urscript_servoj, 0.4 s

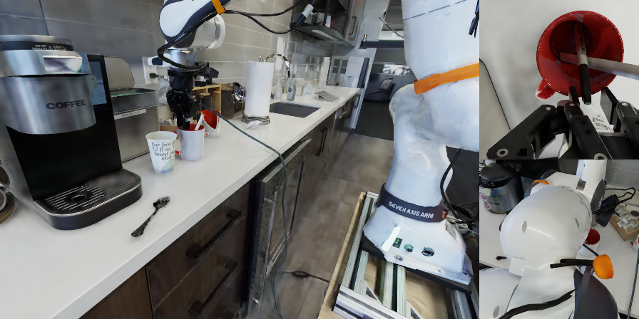R joints 32 21 -24 -100 10 120 -81, 636 120 132, -1 1 -100, -99 10 1, 29. Camera 80 629 342, 50 -77 -41, -82 -56 6
servoj([0.5596, 0.3684, -0.4247, -1.7463, 0.1767, 2.0923, -1.4121])
rq_move(171)

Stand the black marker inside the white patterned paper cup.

servoj([0.5596, 0.3685, -0.4245, -1.7463, 0.1767, 2.0961, -1.4121])
rq_move(255)
